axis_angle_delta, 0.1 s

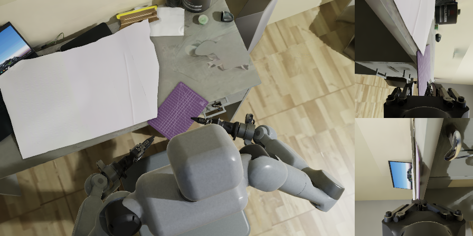R 285 -129 4, 57 82 -1, -1 -1 -100, 2. L 256 57 24, 41 -89 -21, 9 -19 98, 41. Camera -51 59 1781, 20 -7 -98, -34 -94 0

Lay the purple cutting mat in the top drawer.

right gripper: 0.0
left position: 0.4 -0.5 -0.4; rotation: -0.82 -0.50 -0.26 1.7; gripper: 3.2
